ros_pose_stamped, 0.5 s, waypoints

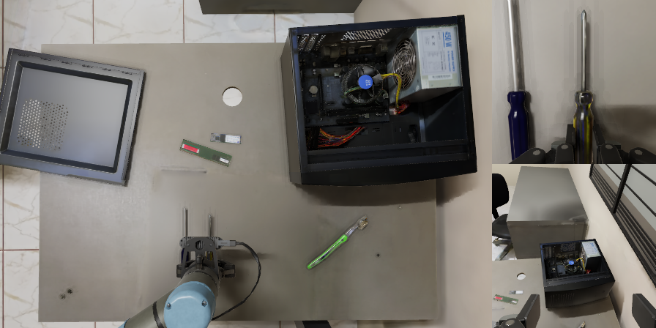R 265 -239 676, 79 -19 -57, -16 -98 11, 88. L 351 21 22, 0 0 -100, 0 -100 0, 19. Camera 575 -70 842, 2 0 -100, -1 -100 0
right_pose: {position: {x: 0.2647, y: -0.2385, z: 0.6757}, orientation: {x: 0.886, y: -0.046, z: 0.453, w: 0.086}}
right_gripper: {position: 0.0876}
left_pose: {position: {x: 0.3513, y: 0.0212, z: 0.0216}, orientation: {x: 1.000, y: -0.001, z: -0.002, w: 0.002}}
left_gripper: {position: 0.0186}

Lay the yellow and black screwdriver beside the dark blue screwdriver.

left_pose: {position: {x: 0.3513, y: 0.0212, z: 0.0216}, orientation: {x: 1.000, y: 0.002, z: -0.003, w: 0.001}}
left_gripper: {position: 0.0388}
